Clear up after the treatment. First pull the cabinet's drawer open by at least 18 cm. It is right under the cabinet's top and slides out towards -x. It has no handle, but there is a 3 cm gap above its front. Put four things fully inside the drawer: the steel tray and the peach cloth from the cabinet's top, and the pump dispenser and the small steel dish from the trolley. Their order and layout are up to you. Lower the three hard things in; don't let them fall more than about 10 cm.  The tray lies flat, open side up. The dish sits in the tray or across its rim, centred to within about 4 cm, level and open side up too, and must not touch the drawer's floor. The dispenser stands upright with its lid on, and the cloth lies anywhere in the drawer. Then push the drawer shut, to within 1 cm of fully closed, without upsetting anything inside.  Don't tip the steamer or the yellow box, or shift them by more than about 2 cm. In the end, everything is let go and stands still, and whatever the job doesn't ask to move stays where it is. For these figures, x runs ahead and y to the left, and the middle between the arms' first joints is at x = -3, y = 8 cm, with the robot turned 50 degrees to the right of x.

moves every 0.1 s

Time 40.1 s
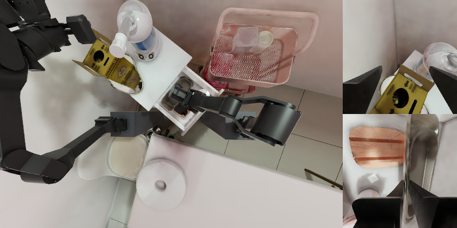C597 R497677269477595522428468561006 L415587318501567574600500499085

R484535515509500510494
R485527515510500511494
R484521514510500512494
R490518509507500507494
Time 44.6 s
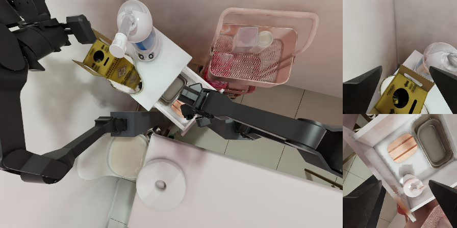C597 R516650253487599503482495598085 L415587318501567574600500499085

R534511471497559513500
R532510473498555513500
R529510475498550512500
R521519482499535509500
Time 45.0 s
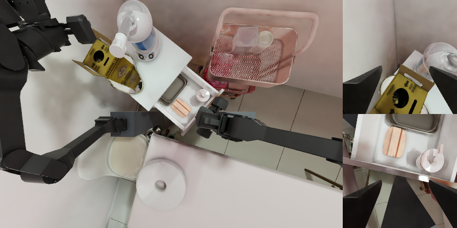C597 R527655242477596515552499585085 L415587318501567574600500499085

R515527488499524507500
R505532497501511504500
R497534502502503503500
R490524508
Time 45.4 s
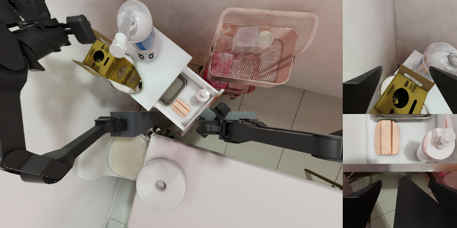C597 R528667241473594521565502576085 L415587318501567574600500499085

R486511512502500502500
R480503516502500503500
R478502519503500503500
R469498526505500506500
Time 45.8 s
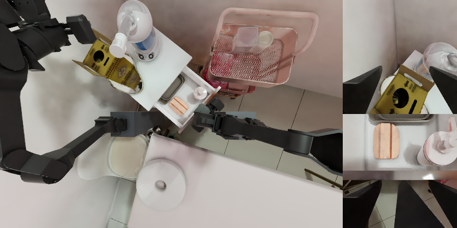C597 R521669247471593523564501576085 L415587318501567574600500499085

R464498531506500507500
R461498533506500507500
R460498533507500507500
R461498533507500508500
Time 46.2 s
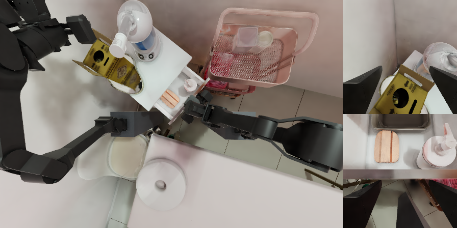C597 R507669260463588531564501577085 L415587318501567574600500499085

R461499533506500508500
R461499533506500507500
R461498533507500507500
R466498529506500507500
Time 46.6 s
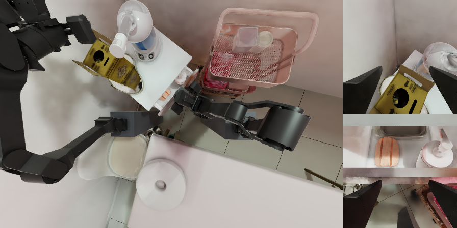C597 R492670273455581538564500577085 L415587318501567574600500499085

R470499525505500506500
R478499519503500504500
R484500514502500502500
R488500510502500502500
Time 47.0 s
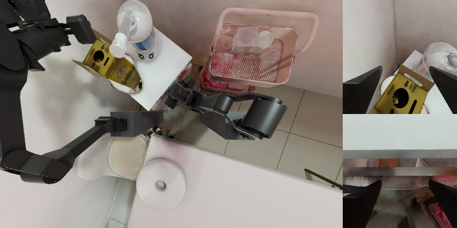C597 R484670280451577541564500577085 L415587318501567574600500499085

R490500509
R493499505
R497499502
hold
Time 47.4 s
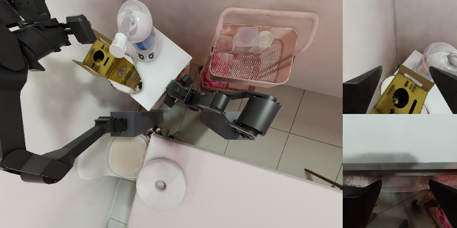C597 R482670282450576542564500577085 L415587318501567574600500499085

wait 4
R506497495
R513495489
R523483481503500503500
R529472476505500506500
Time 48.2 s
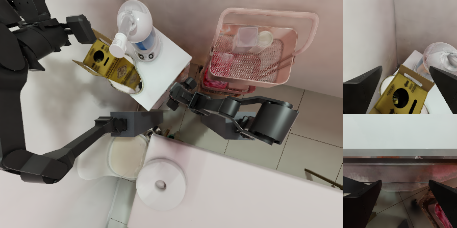C597 R487665277448573544564500577085 L415587318501567574600500499085

R524474480505500506500
R516481487504500505500
R508491494
R503498497
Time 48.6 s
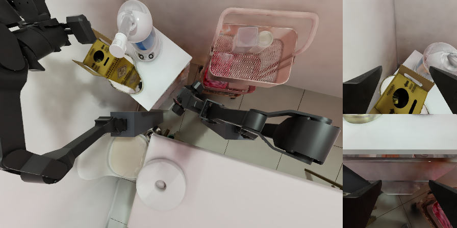C597 R493658272443568547564500577085 L415587318501567574600500499085

R500500500
hold
hold
R502501500
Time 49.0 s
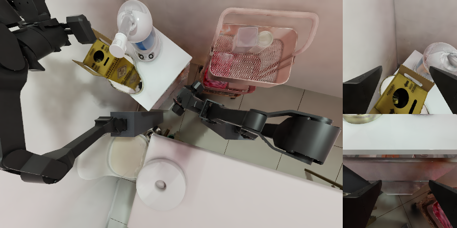C597 R493658272443568547564500577085 L415587318501567574600500499085

hold
hold
hold
hold
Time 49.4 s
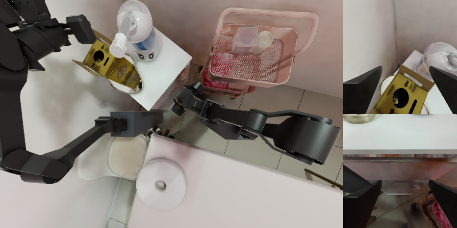C597 R493658272443568547564500577085 L415587318501567574600500499085

hold
hold
hold
hold
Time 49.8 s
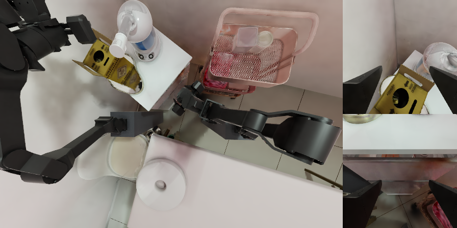C597 R493658272444568547564500577085 L415587318501567574600500499085

done
